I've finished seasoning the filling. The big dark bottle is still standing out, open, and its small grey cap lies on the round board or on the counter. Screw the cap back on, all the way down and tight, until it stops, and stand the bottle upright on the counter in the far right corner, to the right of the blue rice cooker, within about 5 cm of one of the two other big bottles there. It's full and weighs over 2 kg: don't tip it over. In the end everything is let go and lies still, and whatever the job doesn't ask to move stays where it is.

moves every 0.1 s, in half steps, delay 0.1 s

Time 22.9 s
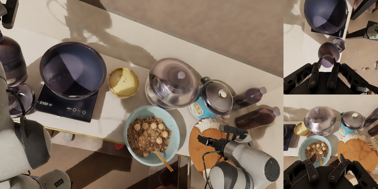C560 R656698296505589545599501486088e622650150 L424687369501600498505498400045e466628259

L514478459
L518474459
L522474452
L530474434
L522476450
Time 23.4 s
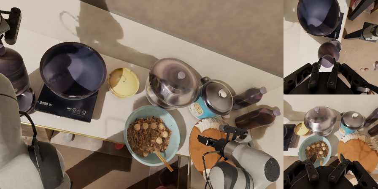C560 R656698296505589545599501486088e622650150 L429687356501600499505499400045e476623246

L523478456
L528478459
L537474443
L529472455
L530476459
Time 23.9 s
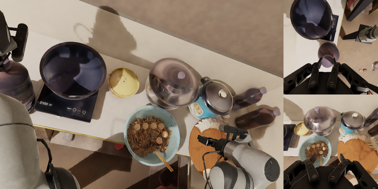C560 R656698296505589545599501486088e622650150 L437687342501600499505499400045e486622233

L534480460
L546476450
L534472460
L535476464
L539480467
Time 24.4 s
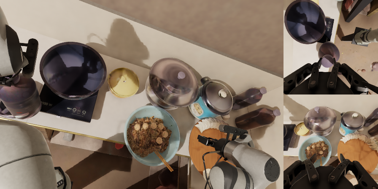C560 R656698296505589545599501486088e622650150 L446687331501600498504498400045e494624221

L554476459
L539474467
L540476471
L544480474
L564476467
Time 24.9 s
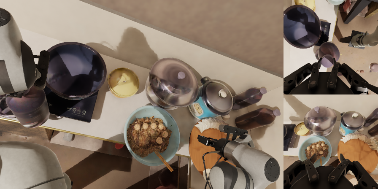C560 R656698296505589545599501486088e623650150 L457687323502600498504498400045e500627212

L544474472
R494502503502498502500 L543478477
R490502504502496502500 L548482482
R487504506505494503500 L567478479
R490502504 L548474482
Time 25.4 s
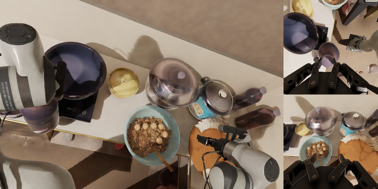C560 R655699296504589546599502488088e623650150 L471687316501600498504498400045e504631203

R483506507507492503500 L544476485
R472508513509488505500 L551480490
R464512516513486508500 L573478490
R477508510509492505500 L551476492
R473508510509490505500 L548478494
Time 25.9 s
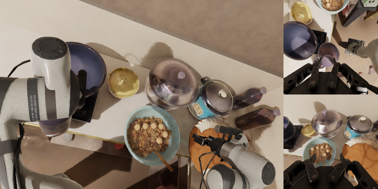C560 R650700299497585552600506497088e628652148 L486687312500600499504499400045e506635196

R464510516511484506500 L550480498
R451514522516480510500 L573478500
R470510513511488508500 L551474500
R472508513511488506500 L545474505
R466508516513484506500 L554476507
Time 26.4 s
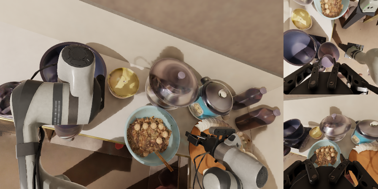C560 R641702303485579559599511509088e636654146 L499687311501600499504499400045e506636194

R449514523516480510500 L575478512
R466510514509488507500 L552476510
R472508513509488507494 L545476517
R468508517513484506494 L550476522
R451514522516480512500 L570478529
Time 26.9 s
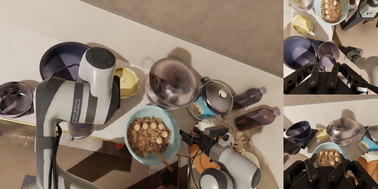C560 R632704307473572564596514524084e644655147 L513687313501600498504498400045e506635195

R466512516510488509500 L548478520
R474508514511488506500 L542476523
R470510517515484506500 L549476528
R457516523517482507500e478450540 L567478538
R468512517511488504500e505468532 L544478531
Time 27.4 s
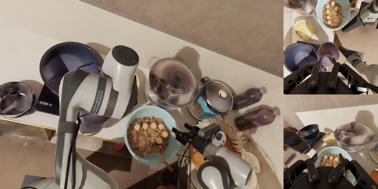C560 R623707311459562566590518540082e649650152 L527687318500600498504498400045e505632202

R464506518511488506500 L536476535
R462504516513484508500 L543478540
R453514522516480512500 L561482549
R470512517511488506500 L541480538
R473508519511488506500e565498552 L533482539
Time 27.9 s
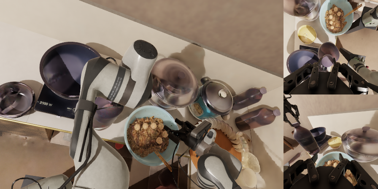C560 R613710315446552566583518554082e664646164 L540688327500600498504498400045e504628214

R464508518513484508500e577508564 L537488541
R455514522516480510500 L547496549
R448516529518480509500 L541510550
R446514527518478511500 L532518547
R459510523514482512500 L526518532
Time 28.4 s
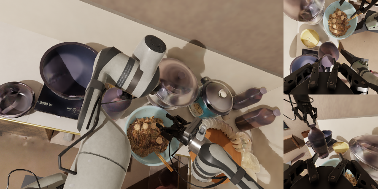C560 R602712320432539562571515569082e686652183 L549693337501600499504499400045e502625227

R461512523514482510495 L515528520
R457510521518480509495 L509536515
R457514519516482510500 L506538513
R456516526516482510500e541566589 L504538513
R455512524517480507500e523546575 L504526512
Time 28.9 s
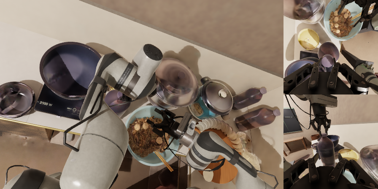C560 R590716325419524553557510582077e705670205 L552707340500600498504498400045e500624233

R459512523514482510500 L504522510
R467510520511486508500 L503514508
R472508513511488506500 L504502510
R479506509509490505500 L504494510
R483504509507492503500 L504492510
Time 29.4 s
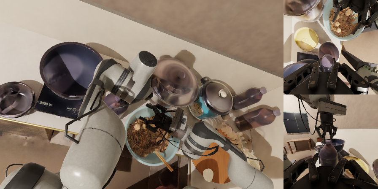C560 R581718329411513544545503589077e708679219 L552716340500600499504499400045e499624235

R485504509505494503500 L504492510
R491502506 L501492508
R493502505502496502500 L501496508
R490502504504496501500e498500514 L501502508
R487504506504494501500 L501506508
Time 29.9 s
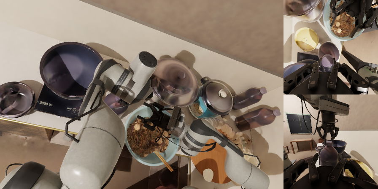C560 R578718330409510540541501591077e709682224 L553717340501600499504499400045e498624236

R490506504 L499508506
R496502503 L499510506
L499510504
L499510504
L497510505
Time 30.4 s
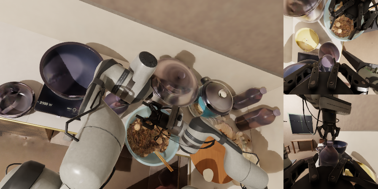C560 R576719331408509539539500592077e708682227 L553717341501600500504500400045e498624236

L496510503
L498510502
L498510502
L498510502
L498510502
L498510502
L498510502
L498510502
L498510502
L496510503
R485502507 L496510503
R470504513 L496510503
R445506525 L496510503
R432508531 L496510503
R444508528 L498510502
R448508527 L498510502
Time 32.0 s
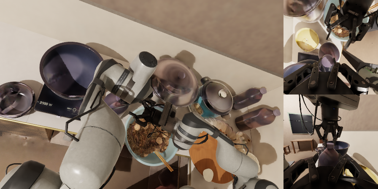C560 R566720335408509538538500592077e706690239 L553717341501600500504500400045e498624236

R450504527 L496510503
R449506525 L496510503
R451510522 L496510503
R465508520 L498510502
R470508515 L496510503
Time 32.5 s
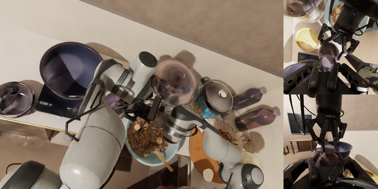C560 R553721340408509538538500592077e700700255 L553717341501600500504500400045e498624236

R474510512 L496510503
R479508509 L498510502
R489512506 L498510502
R494516503 L496510503
R494520503 L498510502
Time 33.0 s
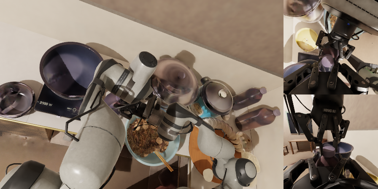C560 R549722342408509538538500592077e696705260 L553717341501600500504500400045e498624236

R494514503 L498510502
R496514503 L498510502
R498514500 L498510502
R498514500 L498510502
R498512500 L498510500
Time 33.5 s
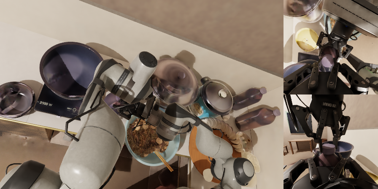C560 R548724343408509538539500592077e696707260 L553717341501600500504500400045e498624236

R498510500 L498508500500518502490
R498510500 L500506500500534502490
R498510498 L500508500500540500490
R498510498 L498508500500540500490
R498510498 L498508500500540500490
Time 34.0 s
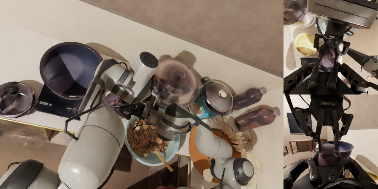C560 R548724343408508539539500592077e696708260 L553717341500600500481500402045e497624237

R498508498 L498508502500540500490
R498508498 L498508502500540500490
R498508498 L498508502500540500490
R500510498 L498508500502542500490
R500510498 L498508500502542500490
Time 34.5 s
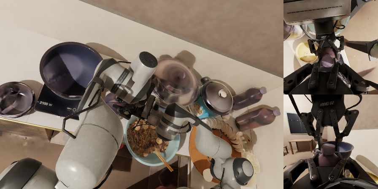C560 R548724343408508538539500592078e695708261 L553717341500600499448500415045e496624237

R500512498 L496508501500542500490
R502512500 L496508501500542500490
R502512500 L496508501500540500490
R502512500 L496508501500542500490
R502514500 L498506498500524502490
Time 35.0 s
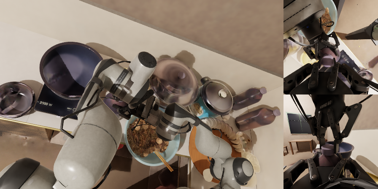C560 R548724343408508538538500592078e695708261 L553717341501600500420500440045e495624237

R502514500 L498506498500508502490
R502514500 L498506500
R502514500 L498506500
R502512500 L498506500
R502512500 L498506498
R502512500 L498506498
R502512500 L498506498
R502512500 L498506498
R502512500 L498506498
R502512500 L498506498
R502512500 L498506498
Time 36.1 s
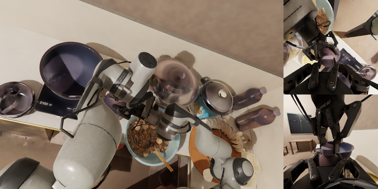C560 R548724343408508538538500592078e695708261 L553717341500600500416500445045e495624237

R502512500 L498506498
R502516500 L498506498500506500490
R502518500 L498506498500512500490
R502518500 L498506498498526500490
R502518498 L498506498498538500490
R502518498 L498506498498542500490
R502518498 L498506498500540500490
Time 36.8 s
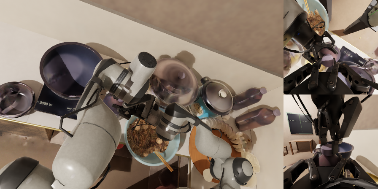C560 R548724343408508538538500592078e695709261 L553717341500600500407500464046e495624238

R502518498 L498506498500540500490
R499518496 L500506498500540500490
R497516494 L502506498500522500490
R495514493 L504506497
R495512493 L504506497
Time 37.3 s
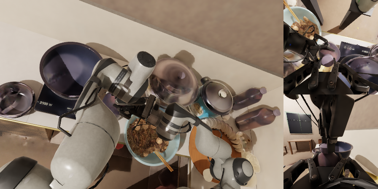C560 R549725344408508539539499592077e696709260 L552717341500600500400500492046e494623238

R495512493 L504506497
R495512493 L504506497
R495512493 L504506497
R495512493 L504506497
R495512493 L504506497
R495512493 L504506497
R495512493 L504506497
R495512493 L504506497
R495512493 L504506497
R495512493 L504506497
R498506490 L502502500500500498518
R502500489 L500500500500500498518
R514486484 L500500500500500500518
R525474482 L502496502500500500513
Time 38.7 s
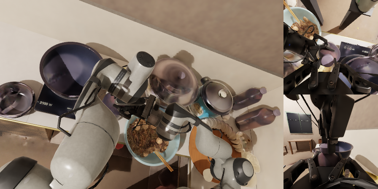C560 R549725343408509539539500592077e696707259 L552718341500600500400500492055e494623238

R537462478500496502500 L502478502
R541454479501494504500 L502464500
R546462484500494502500 L488442498500494500500
R542466483500492500500 L475432494500490500500
R536472482500492500500 L454438493500486500500
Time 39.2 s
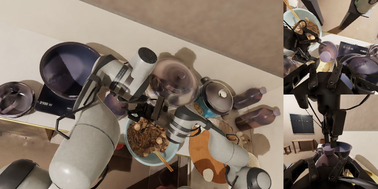C560 R558719338407510535535500594077e702691249 L551710342500600500401500490064e494623236

R532474487502494502500e508444450 L444452493500482498500
R524478488502494502500e508470462 L448468494500484498500
R516482489500496498500 L446474493500484500500
R513482494497496492500 L442476491500480500500
R509478492496496490500 L432476493500478498500
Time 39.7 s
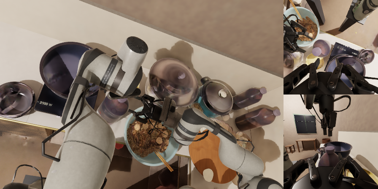C560 R565716336406511531531500595077e703678239 L537701341499600500403499475064e495624227

R505480495 L458482493500488498500
R502484500499500492500 L462484492500488500500
R496486501496502487500 L450480494502482500500
R492484499494502479500 L428474492502478500500e492502473
R494482499496500487500 L458482493500486500500e489500484
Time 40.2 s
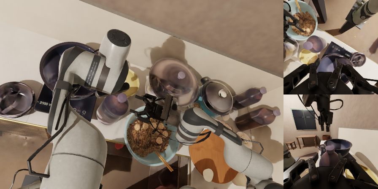C560 R565714335408525530531500595077e696662235 L520696340500600500409500458064e495624222

R494486503494500489500 L463486494500486500500
R495486505493502485500 L451482496500482500500
R486486502492502475500 L426474492500478500500
R483484497495500483500 L458480493500488500500
R490486500493500485500 L469484495502490500500
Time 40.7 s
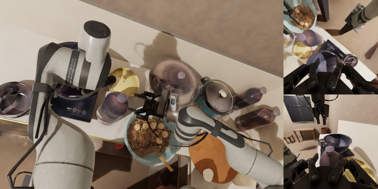C560 R563712336413539530533501594077e684646232 L508693339500600499416500446064e494624219

R496486503493502485500 L465486496502486500500
R486486500492500477500 L452482494500486500500
R482490499495500485500 L475488494500492500500
R488490502493502481500 L485488496500494500500
R492486501490502475500 L481488497502492500500
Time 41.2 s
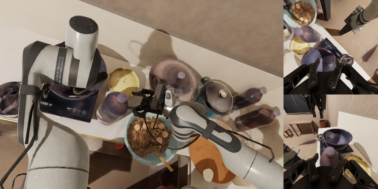C560 R562711337421553529535501594077e667633228 L500691338500600499421500439064e495625217

R484488499490500475500 L483488497
R480490501490502477495 L495492497
R494490501493502481495 L503496495
R489488498490502477500 L502494498
R480490499490502477500 L502494498
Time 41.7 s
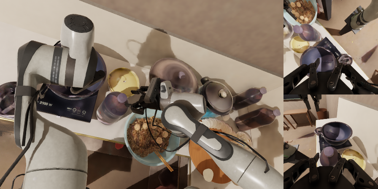C560 R560709338434570526537501593072e652626222 L497690338500600500422500437064e495625217

R486492500490502475500 L502496498
R492492499493500483500
R492492499496500488500
R493498497497500492500
R493498497497500494500
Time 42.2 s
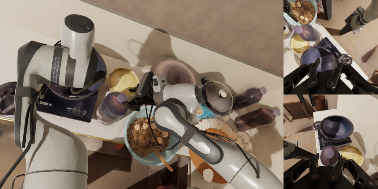C560 R557708339446581523539500592072e643624222 L497690338500600500422500437064e495625216

R493496497
hold
R497498494
R495498495
R497498496
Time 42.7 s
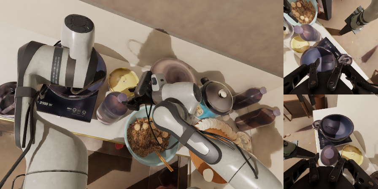C560 R557708339447582522539500592072e641623222 L497690338500600500422500437064e495625216

hold
hold
hold
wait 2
R498518502
R499534506
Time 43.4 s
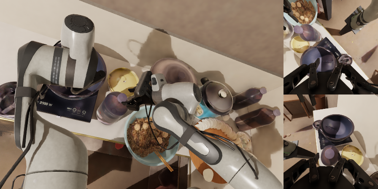C560 R557708339447582522539500592072e641623222 L497690338500600500422500437064e495625216

R497532509
R491522510
R489514506
R491520508
R489518508
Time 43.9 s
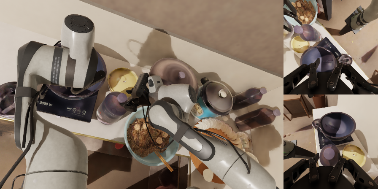C560 R556715339447582522539501592072e638623224 L497690338500600500423500437064e495625216

R491514508
R495506507
R495506507
R491508506
R491514508
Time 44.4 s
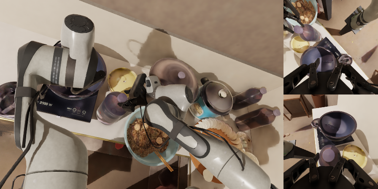C560 R554717340447582522539501592072e635623226 L497690338500600500423500437064e495625216

R493508507502500500460
R497502505502500500460
R500498502500500500460
R500500502500500500460
R500500500500500500460
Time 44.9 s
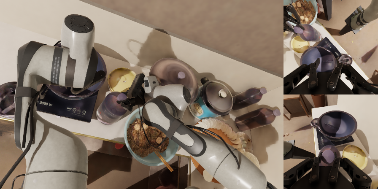C560 R553719341447582522539500592047e632623226 L497690338500600500423500437064e495625216

R498500500500500500460
R498500500500500500460
R500500500500500500460
hold
hold
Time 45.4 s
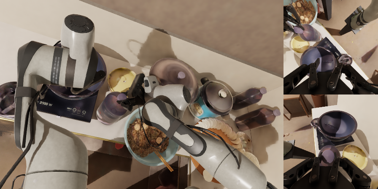C560 R553719341447582522539500592046e633623226 L497690338500600500423500437064e495625216

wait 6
R500492500
R500484500
R498462500
R498440500500502502490
R495404505503506504490
R494376511505508505490
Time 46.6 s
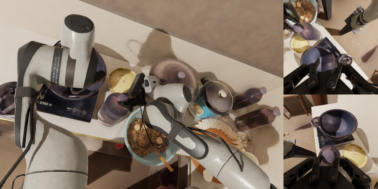C560 R554716339450584521540501592046e635623225 L497690338500600500423500437064e495625216

R492360513505510505490
R494358511503512504490
R493358507503514504490
R497356507503516504490
R509366505505518503490
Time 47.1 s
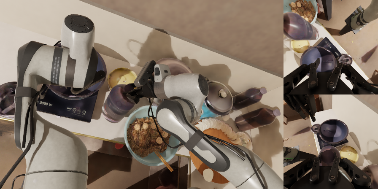C560 R554688340452583527549501587046e643623219 L497690338500600500423500437064e495625216

R518378501505520503490
R537400492505522503490
R551412488505524503490e524504451
R562434484505524503490e525506445
R564448483504524501490
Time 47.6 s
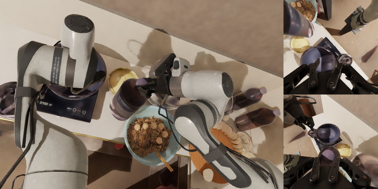C560 R563668338458583536565501576046e649624211 L497690338500600500422500437064e495625216

R555460487505520503490
R552464485507518503490
R558464484507520503490
R566466483507520503490
R543466491507512503490
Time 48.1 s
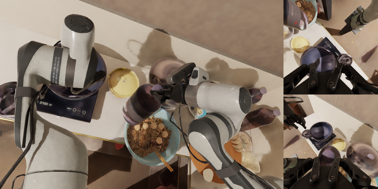C560 R579667333466584543579501562046e655627199 L497690338500600500422500437064e495625216

R541466491507512503490
R545466491507518503490
R566464483507522503490
R549466490506514501490
R545468491506512501490
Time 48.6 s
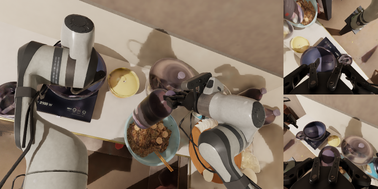C560 R594667329472584548587501550046e659630189 L497690338500600500422500437064e495625216

R545468491507516503490
R564464483509522503490
R549462490508514501490
R545468491506514499490
R547468492505516503490
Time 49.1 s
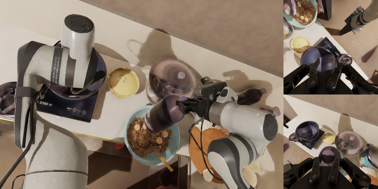C560 R608667325480584551593500537046e660634180 L497690338500600500422500437064e495625216

R566464485508520501490
R551462490508512499490
R548468494506514499490
R548468496507516503490
R566466493508520501490
